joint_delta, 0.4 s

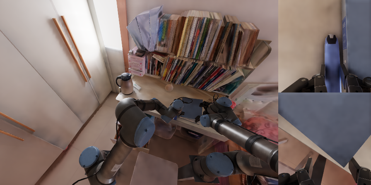R joints -81 -77 -142 -48 97 -5, 337 -432 74, 4 13 -99, 24 -96 -12, 62. L joints -138 -130 -90 -26 94 -29, 432 -261 27, 31 -25 -92, -34 -93 13, 27. Camera -122 73 941, 67 4 -75, 5 -100 0

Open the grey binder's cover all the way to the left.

R393519547473690436499 L499500500500499500473
